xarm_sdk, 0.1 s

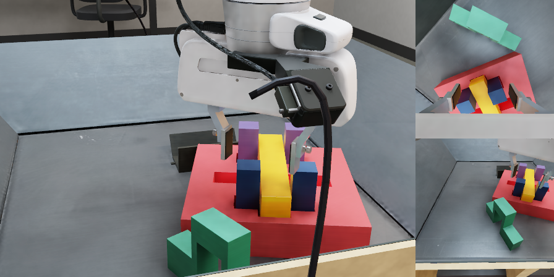R 627 -214 135, 0 -1 -100, -75 67 0, 78. Camera 430 -727 390, 23 89 -39, 97 -25 0
arm.set_servo_cartesian([627.4, -213.8, 134.7, -179.8, -0.6, -131.7])
arm.set_gripper_position(843)

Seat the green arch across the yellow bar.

arm.set_servo_cartesian([595.0, -235.8, 137.5, -179.7, 0.1, -141.3])
arm.set_gripper_position(850)
